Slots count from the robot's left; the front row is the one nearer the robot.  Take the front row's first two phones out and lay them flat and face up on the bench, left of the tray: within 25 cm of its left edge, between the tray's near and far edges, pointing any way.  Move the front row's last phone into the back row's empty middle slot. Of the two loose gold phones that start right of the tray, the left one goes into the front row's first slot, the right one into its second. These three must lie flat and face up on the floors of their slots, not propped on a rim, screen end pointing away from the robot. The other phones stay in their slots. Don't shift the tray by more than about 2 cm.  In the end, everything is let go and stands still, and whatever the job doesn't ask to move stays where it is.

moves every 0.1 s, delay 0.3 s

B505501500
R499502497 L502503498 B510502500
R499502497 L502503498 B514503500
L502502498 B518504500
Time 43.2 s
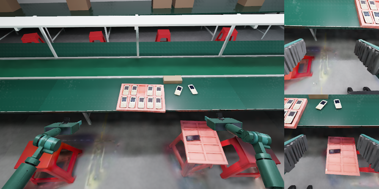C547 R618693378500565576600498501080e621645252 L387699372500569572600498501080e386645248 E500547

L501501498 B518504500
L501502499 B519504500
B519504500
B519504500
B519504500
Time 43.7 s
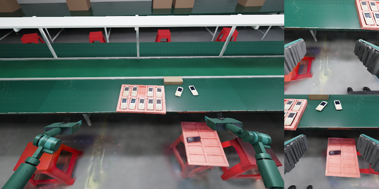C547 R618693378500565576600498501080e621645251 L387699372500569572600498501080e386645247 E500547

B518504500
B518504500
B518504500
B519504500
B519504500
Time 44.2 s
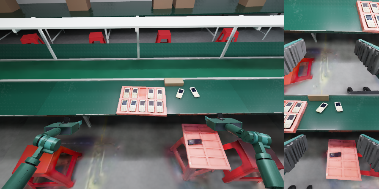C547 R618693378500565576600498501080e621645251 L387699372500569572600498501080e386645247 E500547

B519505500
B519505500
B519505500
B518504500
B518504500
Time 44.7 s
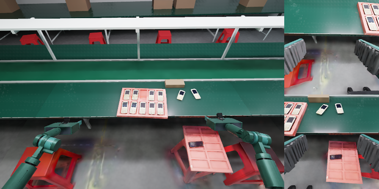C547 R618693378500565576600498501080e621645251 L387699372500569572600498501080e386645247 E500547

B518504500
B519504500
B519504500
B519504500
B519504500
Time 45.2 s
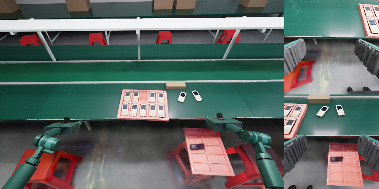C547 R618693378500565576600498501080e621645251 L387699372500569572600498501080e386645247 E500547

B519504500
B518504500
B518504500
B518504500
B519504500
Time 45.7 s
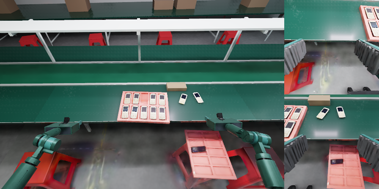C547 R618693378500565576600498501080e621645251 L387699372500569572600498501080e386645247 E500547

B519504500
B519505500
B519505500
B518504500
B518504500
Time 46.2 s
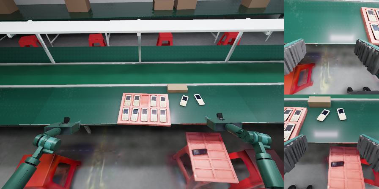C547 R618693378500565576600498501080e621645251 L387699372500569572600498501080e386645247 E500547

B518504500
B519504500
B519504500
B519504500
B519504500
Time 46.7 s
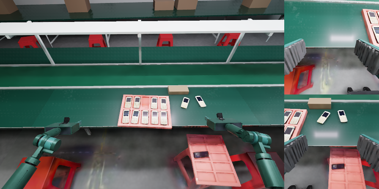C547 R618693378500565576600498501080e621645251 L387699372500569572600498501080e386645247 E500547

B519504500
B519504500
B519505500
B518505500
B518505500
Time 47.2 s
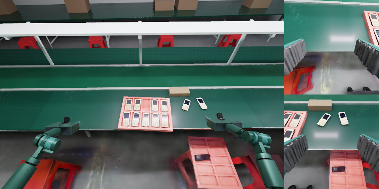C547 R618693378500565576600498501080e621645251 L387699372500569572600498501080e386645247 E500547

B518504500
B519504500
B519504500
B519504500
B519504500
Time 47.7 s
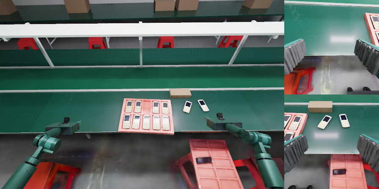C547 R618693378500565576600498501080e621645251 L387699372500569572600498501080e386645247 E500547

B519504500
B518504500
B518504500
B518504500
B519504501
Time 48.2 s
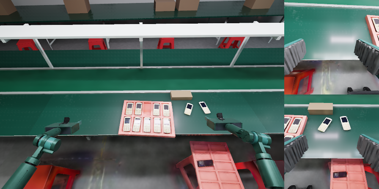C547 R618693378500565576600498501080e621645251 L387699372500569572600498501080e386645247 E500547

B519504500
B519504500
B519504500
B519504500
B518505500
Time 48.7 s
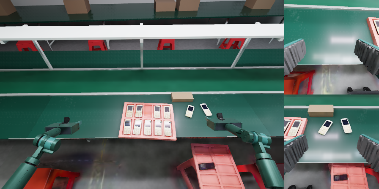C547 R618693378500565576600498501080e621645251 L387699372500569572600498501080e386645247 E500547

B518505500
B518505500
B519504500
B519504500
B519504500
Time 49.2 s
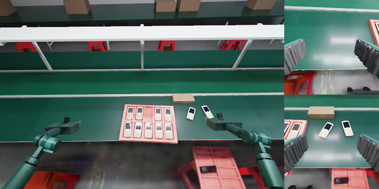C547 R618693378500565576600498501080e621645251 L387699372500569572600498501080e386645247 E500547

B519504500
B519504500
B519504500
B519504500
B518504500
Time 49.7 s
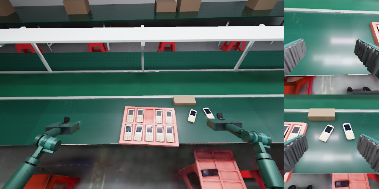C547 R618693378500565576600498501080e621645251 L387699372500569572600498501080e386645247 E500547

B518504500
B518504500
B518504500
B519504500
B519504500
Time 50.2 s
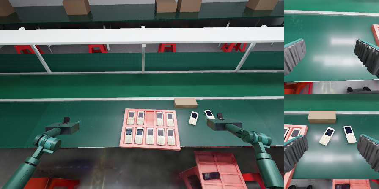C547 R618693378500565576600498501080e621645251 L387699372500569572600498501080e386645247 E500547

B519504500
B519505500
B519505500
B519505500
B519504500
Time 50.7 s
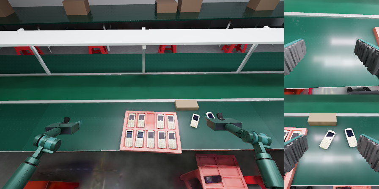C547 R618693378500565576600498501080e621645251 L387699372500569572600498501080e386645247 E500547

B518504500
B518504500
B518504500
B519504500
B519504500
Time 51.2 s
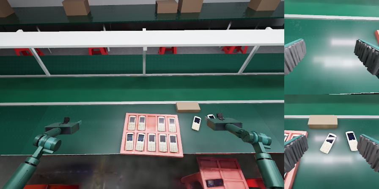C547 R618693378500565576600498501080e621645251 L387699372500569572600498501080e386645247 E500547

B519504500
B519504500
B519504500
B518504500
B518504500
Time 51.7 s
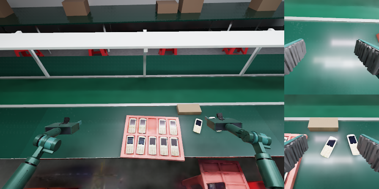C547 R618693378500565576600498501080e621645251 L387699372500569572600498501080e386645247 E500547

B518504500
B519504500
B519504500
B519505500
B519505500
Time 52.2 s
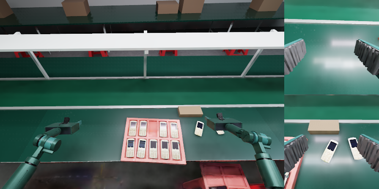C547 R618693378500565576600498501080e621645251 L387699372500569572600498501080e386645247 E500547

B519505500
B519504500
B519504500
B518504500
B518504500
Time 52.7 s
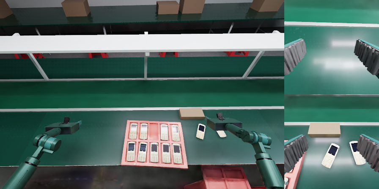C547 R618693378500565576600498501080e621645251 L387699372500569572600498501080e386645247 E500547

B518504500
B518504500
B519504500
B519504500
B519504500
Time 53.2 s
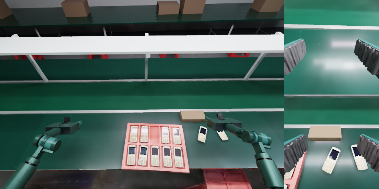C547 R618693378500565576600498501080e621645251 L387699372500569572600498501080e386645247 E500547

B519504500
B519504500
B518504500
B518504500
B518505500
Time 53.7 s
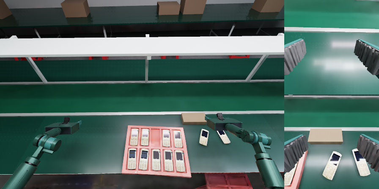C547 R618693378500565576600498501080e621645251 L387699372500569572600498501080e386645247 E500547

B519505500
B519504500
B519504500
B519504500
B518504500
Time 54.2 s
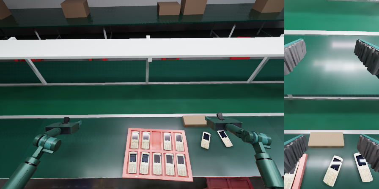C547 R618693378500565576600498501080e621645251 L387699372500569572600498501080e386645247 E500547

B518504500
B518504500
B519504500
B519504500
B519504500
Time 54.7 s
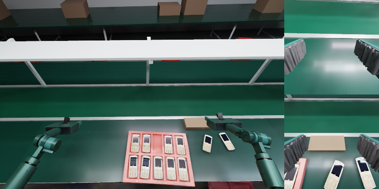C547 R618693378500565576600498501080e621645251 L387699372500569572600498501080e386645247 E500547

B519504500
B519505500
B519505500
B519505500
B518504500
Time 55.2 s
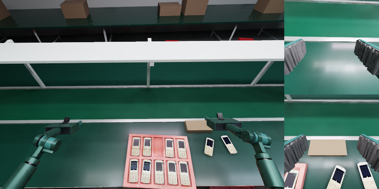C547 R618693378500565576600498501080e621645251 L387699372500569572600498501080e386645247 E500547

B518504500
B518504500
B519504500
B519504500
B519504500
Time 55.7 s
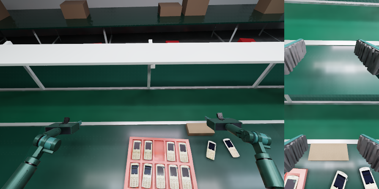C547 R618693378500565576600498501080e621645251 L387699372500569572600498501080e386645247 E500547

B514503500
B509502500
hold
hold
hold
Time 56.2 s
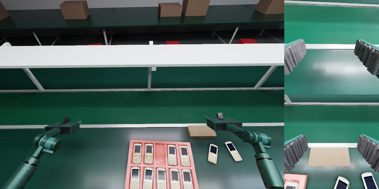C547 R618693378500565576600498501080e621645250 L387699372500569572600498501080e386645246 E499549

E460597
E460597
E487549
E499510
hold
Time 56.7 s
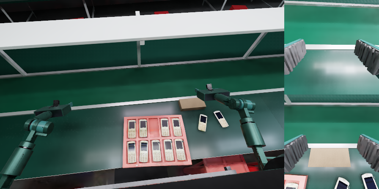C564 R598688391490565575599498514080e617639265 L369693355491569572599498514080e385639230 E494558

hold
R498500494498500500484 L506500496499500500488
R495501488497500500484 L512499493498500500488
R490501475493501499493 L526499487494500499494
R485501463489501499500 L538499480492500499500
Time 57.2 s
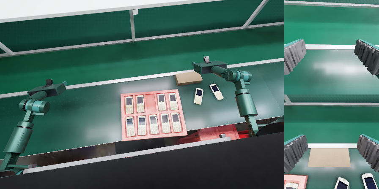C566 R597687390490566574599499515072e616639264 L370693354490570571599498515074e387638229 E492566

R480501453487501499500 L550498475491500499500
R478502445485501499500 L556498471489500499500
R477502442484501499500 L558498470488501498500
R476501442484502499500 L558498470488501498500e521498501
R476501442484502498500 L558498471489500499500e516497503
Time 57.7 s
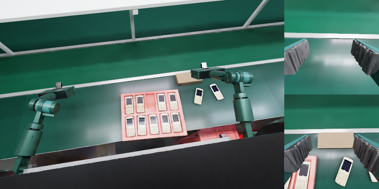C566 R589688369493580559599499513066e606639257 L392692342492580559599499515069e399638228 E492566

R475501442484501498500 L556498471489500499500
R476501443484501499500 L556497470488500499500
R476501443484501499500e500498493 L558497471488501499500e522495509
R476501442484501499500e544506515 L558497471489501498500e517495512
R478500443485500498500 L556497471489501499500
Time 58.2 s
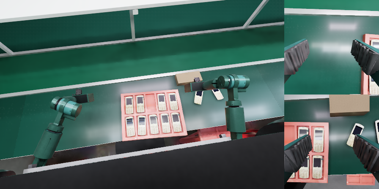C566 R576688337497595532599500511066e596638250 L423691326494592540599499515069e414636229 E492566

R484500452487499497500 L557497471488500499500
R483500459489500499500 L559496471489500498500e511495524
R488500472492501500500 L557496471489501499500e504496530
R492500483495501500500 L555497471488501499500
R496500493 L550497475490501499500
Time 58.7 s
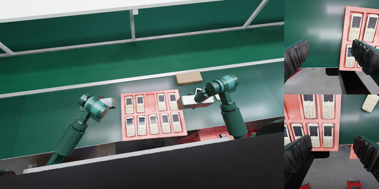C566 R565689309500600506600500508066e602638251 L456690310498598519599499516069e426632237 E492566

Re509502507 L543498479492501499500
Re512502508 L529498486495501499500
L517498492497501500500e500495519
L508499497e499497512
hold
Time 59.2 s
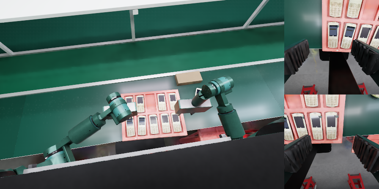C566 R563689304500600501600499507066e600638251 L480689297500600502599500514069e429629251 E492566

hold
hold
R501507500e501507500 L500507500e500507500
R500514500e501514500 L499514500e500514500
R500518500e501518500 L500518500e500518500
R500518500e500518500 L500518500e500518500
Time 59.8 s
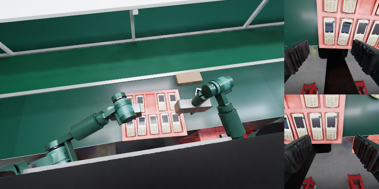C566 R563689304500600501600500507066e601639251 L483689296500600500599500514069e429628254 E492566

R500518500e500517500 L500517500e500518500
R500517500e501517500 L500517500e500517500
R500517500e500517500 L500518500e500518500
R500518500e500518500 L500518500e500518500
R500518500e501518500 L500517500e500518500
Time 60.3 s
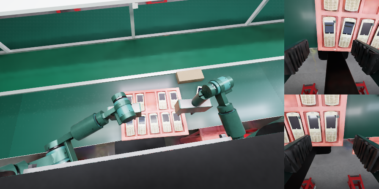C566 R563689304500600501600500507066e601638251 L483689296500600500599500514069e429628254 E492566

R500517500e501517500 L500517500e500517500
R500517500e500517500 L500518500e500517500
R500518500e500518500 L500518500e500518500
R500518500e500518499 L500517500e500518500
R500518500e500517500 L501517500e500517500
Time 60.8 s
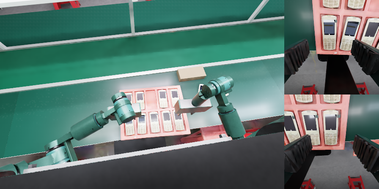C566 R563689304500600501600500507066e601638252 L483689296500600500599500514069e429628254 E492566

R500517499e501517500 L501518500e500518500
R501517499e501518500 L500518500e500518500
R500518500e500518500 L500517500e500518500
R500518500e500517500 L500517500e500517500
R500517500e500517500 L500518500e500518500
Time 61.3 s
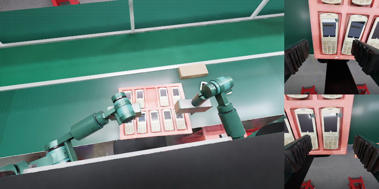C566 R563689304500600501600500507066e601638252 L482689296500600500599500514069e429627254 E492566

R500517500e500517500 L500518499e500518500
R500518500e500518500 L500518500e500518500
R500518500e500517500 L500517500e500517500
R500512500e500511500 L500511500e500511500
R500505500e500506500 L500506500e500506500
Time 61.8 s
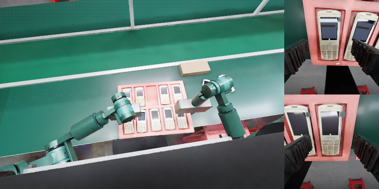C566 R563689304500600501600500507066e601637252 L482689296500600500599500514069e429627254 E492566

R500502500e500504500 L500503500e500504500
R500503500e500505500 L500502500e501505500
R500503500e499506501 L500503500e501505500
R500503500e500504500 L501504500e500504500
R500503500e500503500 L500502500e500503500
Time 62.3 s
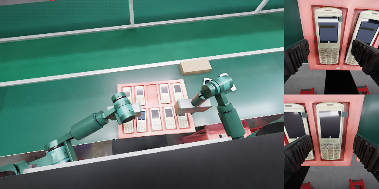C566 R563689304500600501600500507066e601638252 L482689296500600500599500514069e429627255 E492566

R500503500e500504500 L500502500e500504500
R500503500e499505501 L500503500e500505500
R500503500e499506501 L500503500e501506500
R500503500e500505500 L501504500e500505500
R500502500e500504500 L500503500e500503500
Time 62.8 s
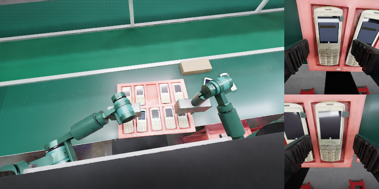C566 R563689304500600501600500507066e601638252 L482689296500600500599500514069e429627255 E492566

R500503500e500505500 L500502500e500505500
R500503500e499506500 L500503500e500505500
R500504500e500504500 L500504500e500504500
R501503500e500503500 L500503500e500503500
Re500503500 Le500503500
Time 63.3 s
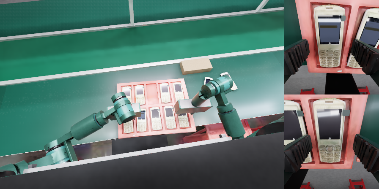C566 R563689304500600501600499507066e601637252 L482689296499600500599501514069e429627254 E492566

Re499503501 Le500503500
Re499503501 Le500503500
Re499503501 Le500503500
Re499503501 Le500503500
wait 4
L499501499
L498502498
L498503498e489502510
L498502498e487501514
R499501499e507501505 L498502501
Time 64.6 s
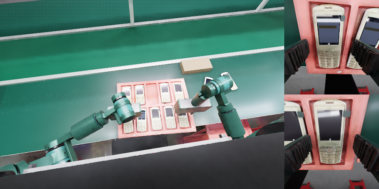C566 R563689304500600501600500507066e601638252 L482690296500600500599500514069e428628255 E492566

R497502499e507501506 L499502500
R497503499 L500502500
R498502499 L500502500e490499514
R499503499 L500503500e488498517
R500504499 L498504502
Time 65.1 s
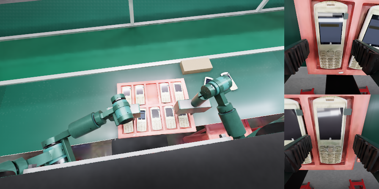C566 R562690304500600501600500508066e603638253 L482691296500600500599500514069e425628258 E492566

R500504500e509501506 L499504500
R499504500e510502508 L500504499
R501504499 L500504500e493498511
R500504500 L500504500e491497514
R500504500 L499504501
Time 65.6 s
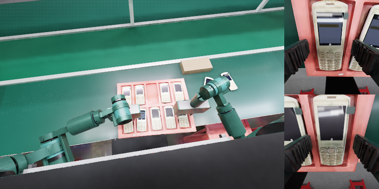C566 R562692303500600501600499507066e604638253 L482692296500600500599500514069e422627262 E492566

R500504500 L499504500
R500504499 L499504500
R500504499e509501507 L500504500e495498509
R500504500e510501508 L500504500e494497511
R500500500 L500500500
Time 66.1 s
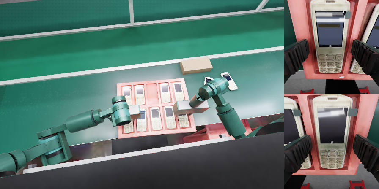C566 R562693304500600502600500508066e605638254 L482694296500600500599500514069e420627266 E492566

R500500500 L500500500
hold
hold
hold
R500502500
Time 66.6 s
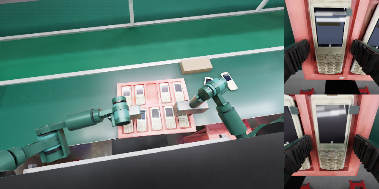C566 R562694304500600501600500508066e607638255 L482695295500600500599500514069e418626268 E492566

R500503500
R500500500
R500500500
R501500499
hold
R500501500500500500481 L500500500500500500478
R500501500500500500481 L500500500500500500478
R500501500500500500490 L500501500500499500487
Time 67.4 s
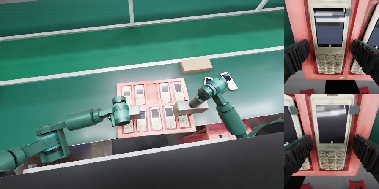C566 R562694304500600501600500508065e608638255 L482695295500600500599500514069e418626268 E492566

R500501500500500500492 L500501500500500500491e498499504
R500494500500500500492 L500494500500500500492e498497508
R500487500500500500492 L499487500500500500492
R497476502 L495479501
R493467506e491501526 L491474502
